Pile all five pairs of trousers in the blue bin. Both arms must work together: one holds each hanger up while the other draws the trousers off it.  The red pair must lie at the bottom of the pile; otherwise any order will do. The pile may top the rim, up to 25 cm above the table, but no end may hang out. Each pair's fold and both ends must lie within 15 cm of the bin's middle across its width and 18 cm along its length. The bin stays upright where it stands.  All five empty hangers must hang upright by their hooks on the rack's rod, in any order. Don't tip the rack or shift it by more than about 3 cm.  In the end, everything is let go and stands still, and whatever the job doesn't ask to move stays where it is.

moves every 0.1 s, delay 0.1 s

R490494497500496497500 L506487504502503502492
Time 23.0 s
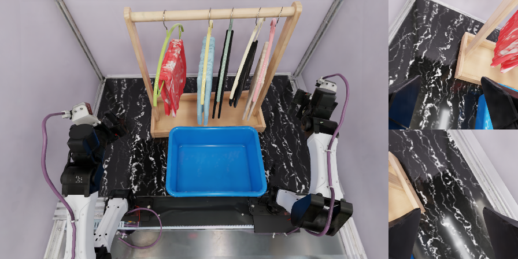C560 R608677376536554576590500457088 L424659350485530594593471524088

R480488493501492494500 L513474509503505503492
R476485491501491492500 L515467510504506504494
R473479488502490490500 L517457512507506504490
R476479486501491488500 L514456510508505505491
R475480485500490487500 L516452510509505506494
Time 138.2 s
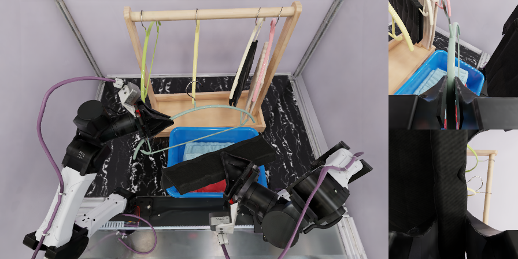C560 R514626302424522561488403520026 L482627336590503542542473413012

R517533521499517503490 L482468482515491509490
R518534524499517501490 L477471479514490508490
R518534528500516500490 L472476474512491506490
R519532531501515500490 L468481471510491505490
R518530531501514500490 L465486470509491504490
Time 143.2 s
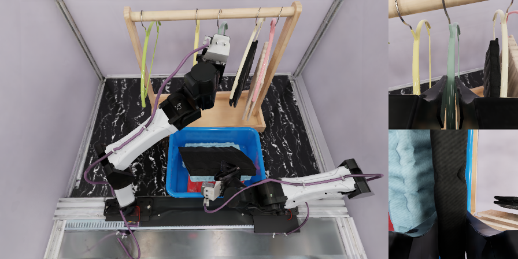C560 R522695324445544571500415552027 L512613387518492598598507482012

R508505490500500496532 L506497510503503498490
R507497478500498496500 L506498508503503497490
R507491472500496495500 L505498506503502497490
R507478473501497496500 L506501508503502497490
R510475480502500496500 L507505509503502498490
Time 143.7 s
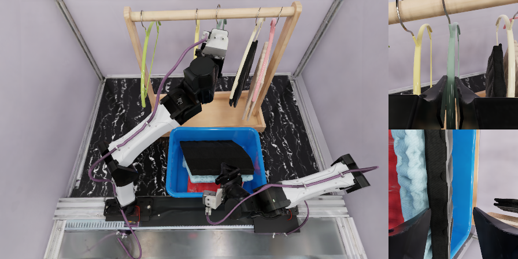C560 R521692315440544567497415553060 L513614390519491598598507482012

R512477484503501495500 L507507510503502498490
R513488493504502494500 L505504507502502498490
R514491497505502493500 L505500504503502497490
R514491500506502493500 L504496501503502497490
R511488498506501494500 L503496501503501497490
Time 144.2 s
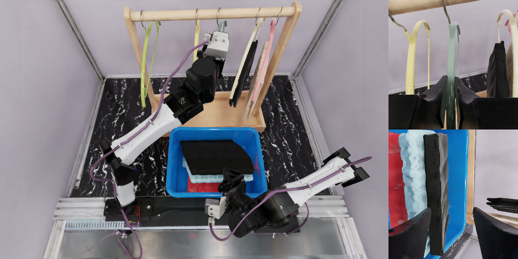C560 R522684309439543566496415552060 L514618393519492598598508481012

R509488499506501495500 L502495500503501497490
R509490501506502495500 L502496500503501497490
R508492501506502495500 L502497501503501497490
R508492501506501495500 L501496500502501498490
R508492501506501496500 L501496500502501498490
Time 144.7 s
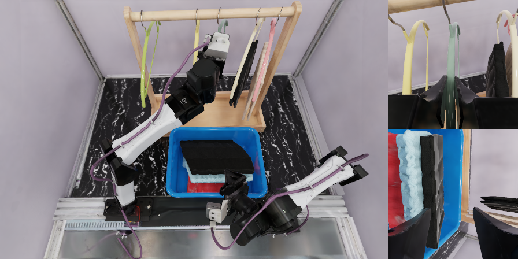C560 R522680306439542567496413550060 L514619394519491598598507481012

R508491501506501496500 L501496500502501498490
R507493503505501496500 L501496500502501498490
R506496504505501496500 L501496500502501498490
R507499505505501495500 L501496500502501498490
R506499505504501495500 L501496500502501498490
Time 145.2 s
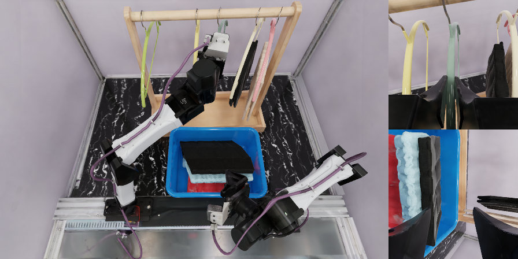C560 R523678306438540568496413548060 L515619394519491598598507481012

R506500505504501495500 L501496500
R506500505504501496500 L500496499
R505500504504501496500 L500496499
R503499503503501497500 L499496499
R502500502 L498497499
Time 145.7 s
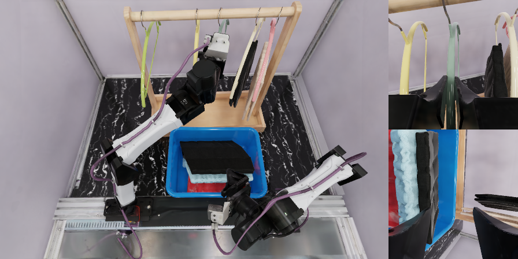C560 R524678307440540569493411545060 L515619394520489597598506480012

L498497499
L498498499
L498497498
L498497498
L498498498
R501491509499504505500 L498498499
R502482518498508510500 L498498499
R503472528498513515500 L498497498
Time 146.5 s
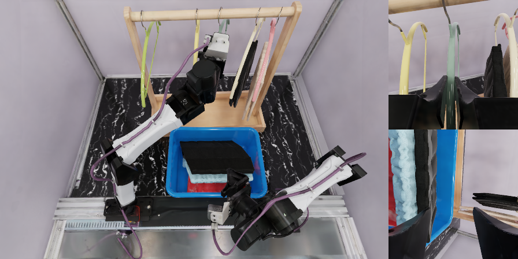C560 R525677308442539571495411545060 L515619394520489597598506480012

R504465533498515519500 L498497499
R501472523499510514500 L498498499
R501472522500510514495 L498498499
R501471523500511514495 L498498499
R500476519500509512500 L499498499
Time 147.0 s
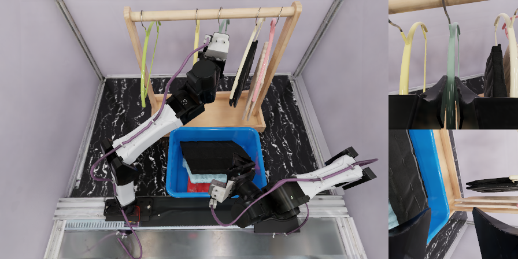C560 R527666319449531580520413546056 L515619394520489597598506480012

R502472523500511515500 L498498499
R503470524500511516500 L498498499
R501475519499509513500 L499498499
R503471522500510515500
R503469523500510516500
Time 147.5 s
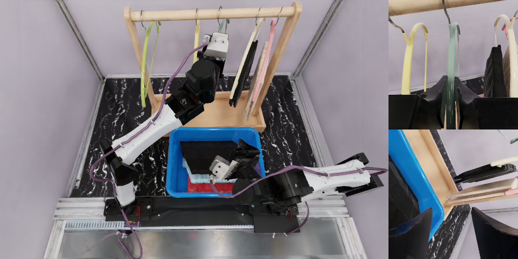C560 R530657328459524588541419541055 L515618394520488597598505480012

R502475519500508513500
R504471523500509516495
R503470523501509517495
R501476519500506514500
R501472522501507516500 L501501500500500501530
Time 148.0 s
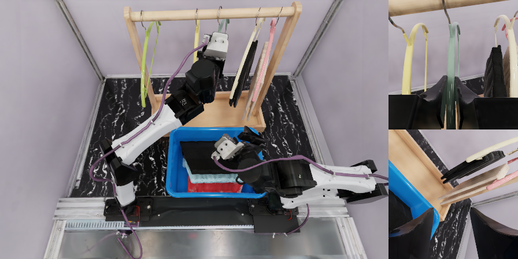C560 R534648338472517595561427531051 L515618394520488597598505480012

R500471524501507517500 L500501500500500501530
R497477520501504514500 L500501500500500501527
R498474524502505516500 L500493495
R497473526503505517500 L499484490
R499468532504506520494 L498478483
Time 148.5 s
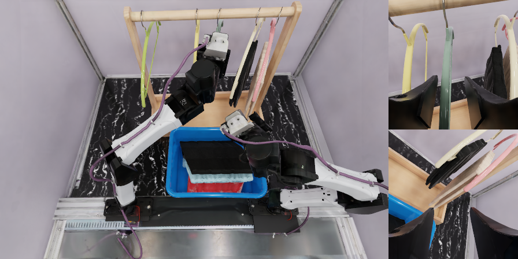C560 R539639347485511598576438518051 L514616393520488597598506480041

R501466536506508521494 L497477478
R495473526505502517500 L501491482
R494474526506502517500 L502498479497500504500
R496472529507502517500 L499497477497500504500
R495476525507501516500 L498495479498499503500
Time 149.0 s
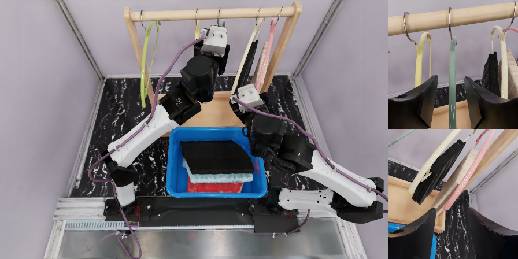C560 R544630358501504600588452502046 L513610388520488597598505481041

R498475528508502517500 L496491468499502506500
R498474528509502517500 L494489460500503510500
R497475527508501516500 L495493461499503511500
R500474530509503517500 L496498458499505516500
R500474531510502518500 L497506459499506521500
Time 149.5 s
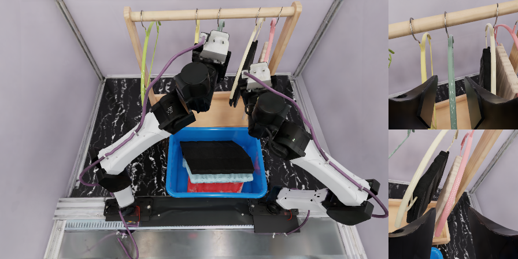C560 R549623368515499599593467486046 L511603374525487596597510476041

R499476528510501516500 L501513466499505522500
R501476531511502516500 L502516463499506525500
R501476532512502516500 L502519461500507527500
R499478527511500513500 L504521471499505524500
R500479526511500513500 L503522468500507526500
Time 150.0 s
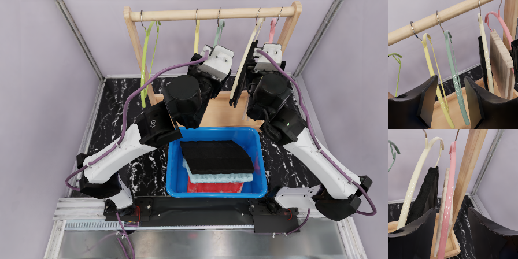C560 R554617379529494596594485471046 L510602358537492592589531466041

R499480524511499512500 L501522466501507527500
R497481519510497510500 L501525459502509531509
R495486515508496507500 L501525454503511532509
R490490509505493504500 L498526457504510533513
R490491507505493502500 L497528459505510533508
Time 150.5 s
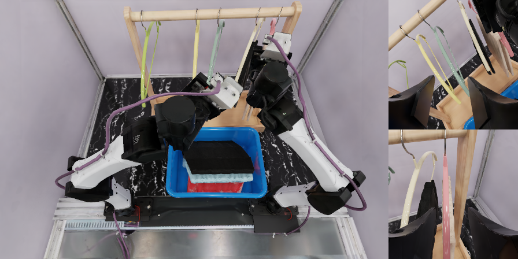C560 R556614383535492593594496465046 L509604343551501586572554457051

R489492507504493501500 L497531460506510534512
R489495507503493500500 L496532460507510533507
R490496506502494500500 L495532461508510533511
R492497505502495499500 L494532462508510533507
R495498503501497499500 L494532463509510532512
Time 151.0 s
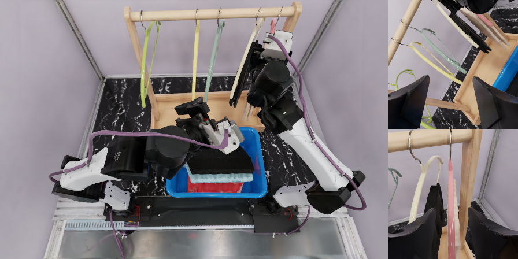C560 R554612384530490595595498469046 L507610326563513576544576451069

R498498501 L493532464510510531507
L491529465511510530512
L489526468511509527507
L490521478510506522505
L491517483509504518506
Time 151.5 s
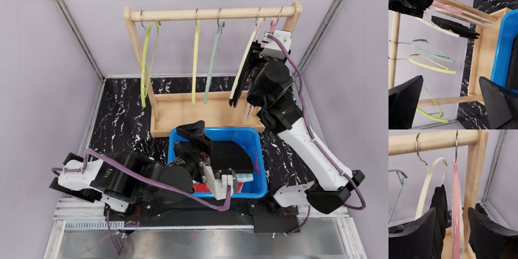C560 R553612385529489595596499471046 L506619311570527566509588454083

L492514487509503516505
L493513486509503514500
L495512487508503513500
L497511489507502511500
L497510491507501510500
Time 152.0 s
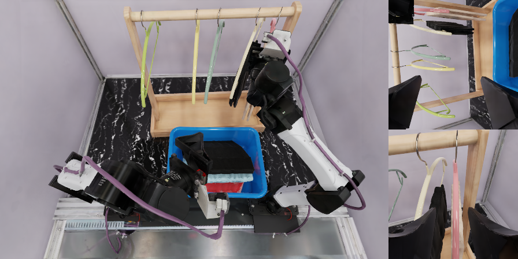C560 R553612385529489595596498471046 L503623307570533563494591459088

L498509491507501509500
L499508491507501508500
L500508491507501508500
L501508493506500507500
L501507495506499506500
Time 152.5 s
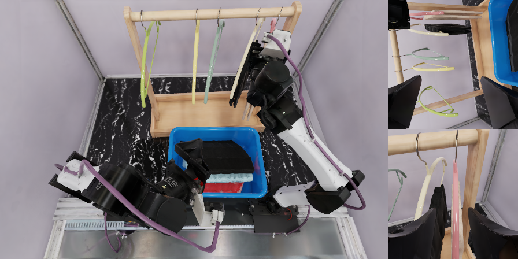C560 R553612385529489595596498471046 L502624304571535561486592462088

L502506497505498505500
L503505497505498504500
L503504497504498504500
L504504497504498503500
L504504497504498503500
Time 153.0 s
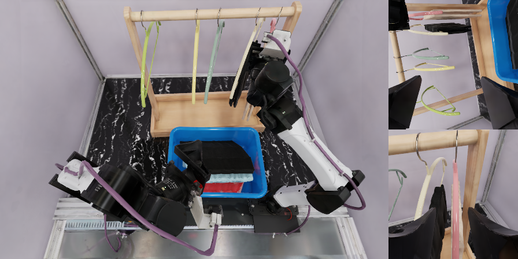C560 R553612385529489595596498471046 L502625303570536562483592465088

L503503499502498501500
L501502500
hold
hold
hold
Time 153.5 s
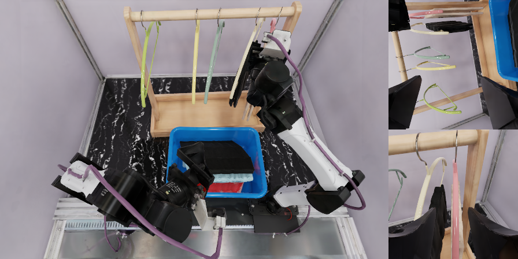C560 R553612385529489595596498471046 L502626303569535563484593466088

hold
R505507510
R510513520
R514519529501499500500
R510522535502497501500
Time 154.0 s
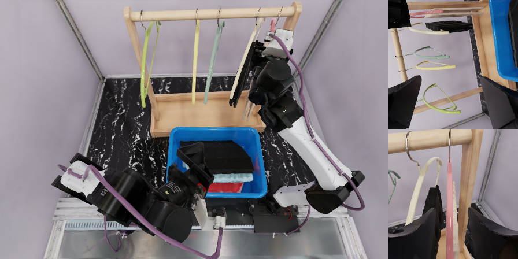C560 R559614388533490594594496466046 L502626303569535563484593466088

R503519535503495502500
R499514534503494503500
R494507524504494503500
R493504519504494503500
R493502515504495503500
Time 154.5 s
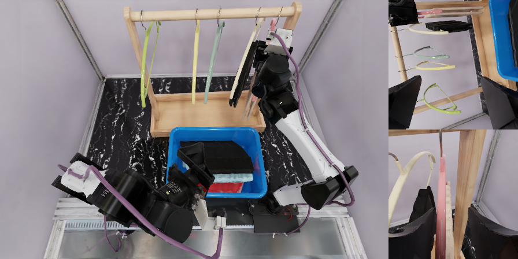C560 R562621398532490594594495467046 L502626303569536563483593466088

R494500512504496503500
R495501510503497503500
R493501507502496502460
R494500505502496502460
R494500505502497502468
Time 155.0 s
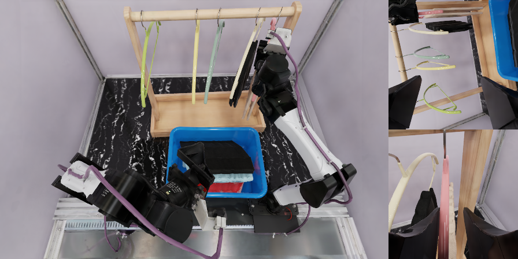C560 R561621400530489595595496470011 L502626303569536563483593466088

R496500504502498503490
R497500504502499502490
R497500503502499502490
R497494501
R497487499
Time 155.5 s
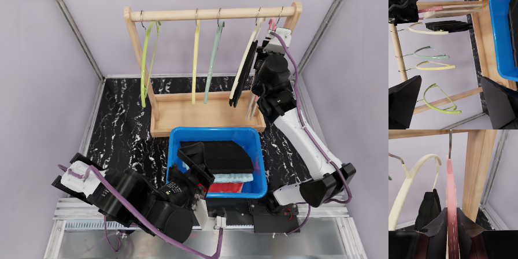C560 R561621401530489595595498470011 L502626303569536563483593466088

R497481496
R497475493
R498477491
R501479491
R501481491
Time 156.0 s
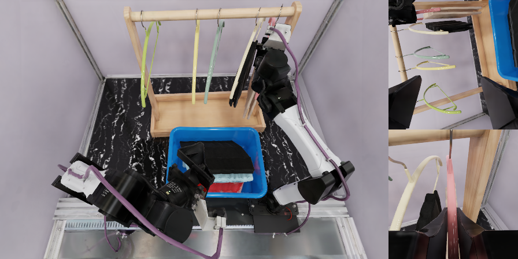C560 R561620402530491595595497470011 L502626303569536563483593466088

R500481491503500501490
R500481492504500501490
R500481492504500501490
R500482492504500501490
R500484493504499501490
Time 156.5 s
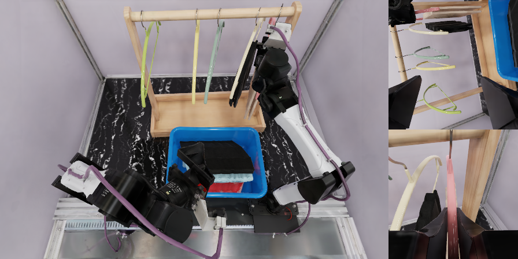C560 R560618401529491595595497470011 L502626303569536563483593466088

R501488495503500501490
R502494496
R502494497
R502494497
R502494497
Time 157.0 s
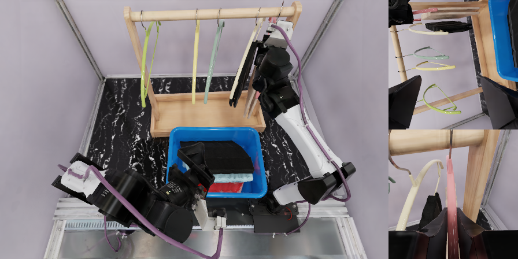C560 R560617400529490595596497471011 L502626303569536563483593466088

R502495497
R501495497
R501495497
R501495497
R501495498
R501496498
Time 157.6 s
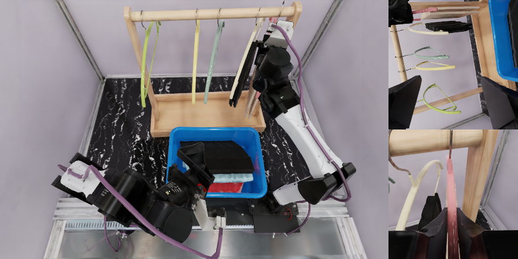C560 R560616400529489595595497470011 L502626303569536563483593466088

R500497499
R500498500
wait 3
R498495495
R497492489
R497488486
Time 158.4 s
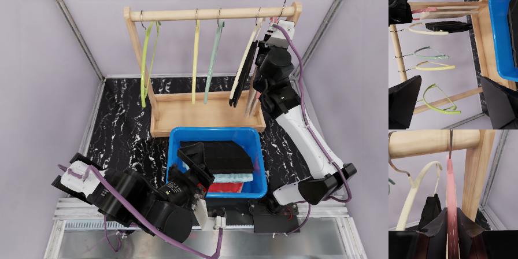C560 R560614398529488595595499470011 L502626303569536563483593466088

R497487485
R498490484
R498496485496501498490
R496504483495501497490
R496505480495501497490
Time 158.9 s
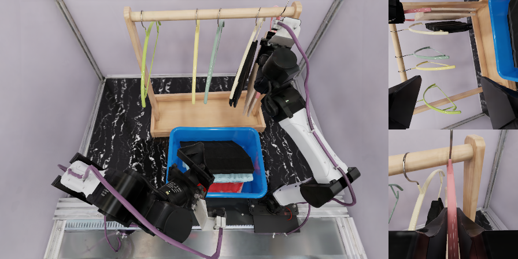C560 R558608393529486595596501470011 L502626303569536563483593466088

R494507471496501497490
R492510465497501498490
R494507459496499497490
R497503458494498495490
R499502465493498494490
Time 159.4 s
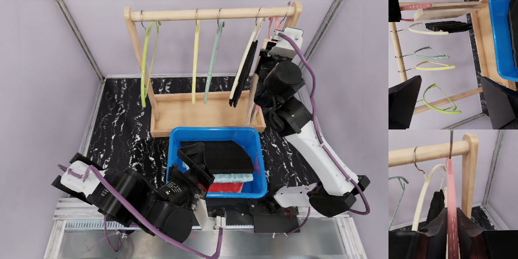C560 R556605377527486595596502473011 L502626303569536563483593466088

R502501466492495493490
R506501466492492493490
R508501464492489492490
R505505474492491492490
R505509477492489492490
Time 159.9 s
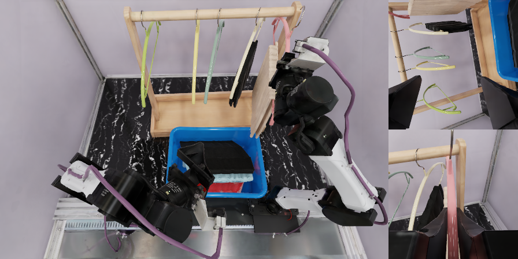C560 R561598361519487597598502481011 L502626303569536563483593466088

R504513480492487492490
R503515478492484491490
R498517484492486491490
R499519484492486490490
R498522484491487489490
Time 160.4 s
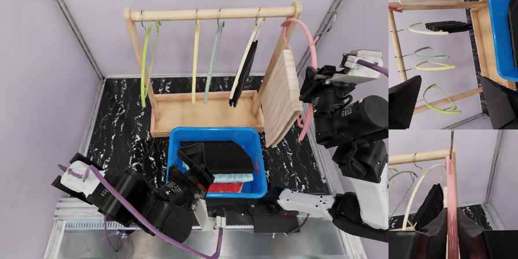C560 R573592347509483598600506492011 L502626303569536563483593466088

R499524483490485488490
R494526490490488488490
R496526487491488489490
R498528485491487489490
R501528480491486489490
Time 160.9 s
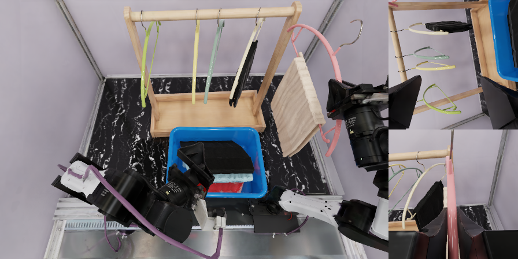C560 R580593337496483598600503504011 L502626303569536563483593466088

R498524486492489490490
R498524482492489490490
R492527480491487489490
R489530476490483488490
R481530470490479489490
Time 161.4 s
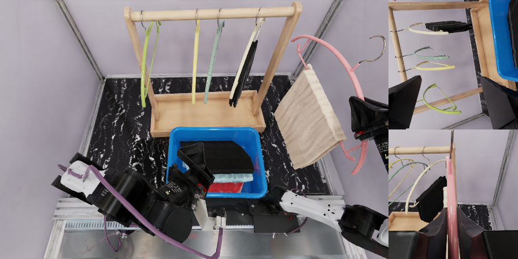C560 R589593324484481597599502517011 L502626303569536563483593466088

R472529467490476489490
R464528472490477489490
R450528479489477489490
R439527486488476489490
R433524487489476490490
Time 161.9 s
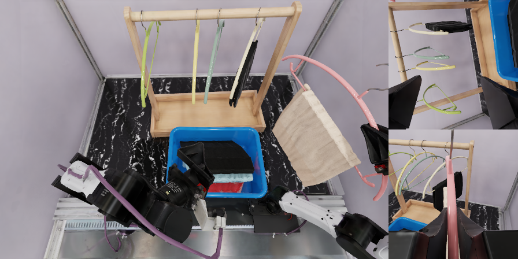C560 R585596308463480591593497537011 L502626303569536563483593466088

R445520495489481493490
R444518497489480495490
R444518497489479496490
R440518495489478497490
R452518501489483497490
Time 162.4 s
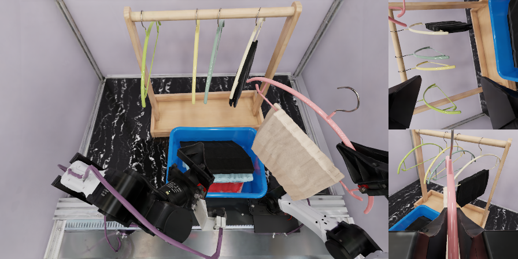C560 R570598299445483582584493554011 L502626303569536563483593466088

R450517507486481501490
R448515512484479505490
R455513516485483505490
R456512526483483507490
R457510533482482509490
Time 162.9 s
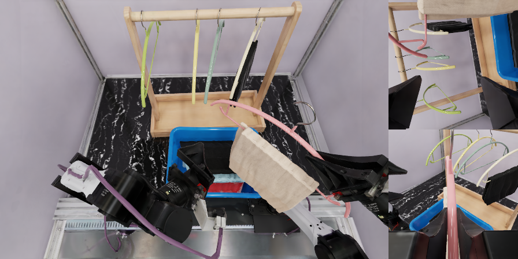C560 R556602297431489572572501569011 L502626303569536563483593466088

R465509532484485508490
R469509541483487507490 L507503502500499501494
R472507546484488507490 L515506504499499501494
R471509556483488506490 L522509505498498502500
R476511551483491504490 L520509504
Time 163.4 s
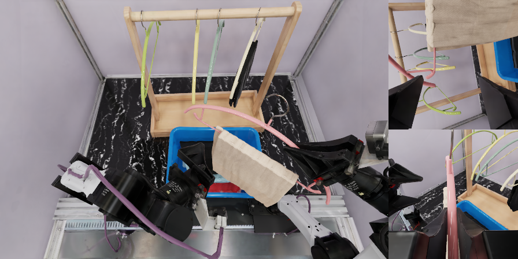C560 R546603304421489560558514580011 L503626304568536563484592465082

R477514556483491504490 L523510503498499502494
R477517559483492504490 L524509502498500501494
R477521563482490504490 L525509505498499500495
R481519551483490503490 L522508504
R481522547483489504490 L522510502498500501493
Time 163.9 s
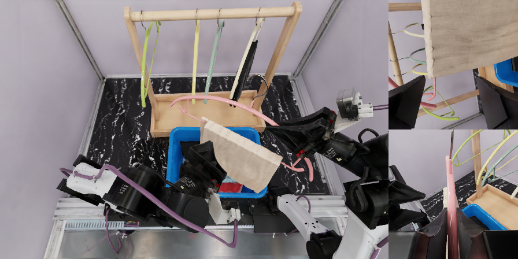C560 R539605318415491552550523584011 L510629306566538564484591463076

R484525543482491504490 L520510501498500501494
R484528539482492504490 L519509502
R486527537483493504490 L517509502
R488526535483494503490 L516508502
R491527527483496503490 L513507501
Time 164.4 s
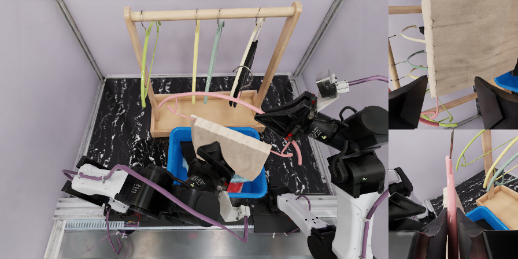C560 R535608326411491545540529587011 L514631307566539564483591461070

R494525520483498503490 L511506501
R496526515483499504490 L509505500
R497526511483499504490 L508506500
R497526510483499503490 L507505500
R497526512483499503490 L507505500
